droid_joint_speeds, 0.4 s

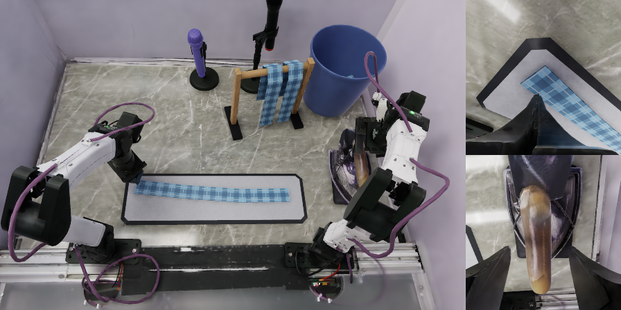R joints -29 85 71 -55 -11 -24, 280 -445 148, 42 -2 -91, -4 -100 0, 70. L joints -16 79 47 -53 -9 -60, 205 243 54, 14 12 -98, 70 -71 1, 0. Camera -217 -6 980, 49 -4 -87, 1 -100 6

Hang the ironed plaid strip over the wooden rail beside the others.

[0.31, -0.25, -0.13, -0.10, -0.12, -0.02, 0.20, 0.65, -0.38, -0.15, -0.14, 0.07, 0.65, 1.00]
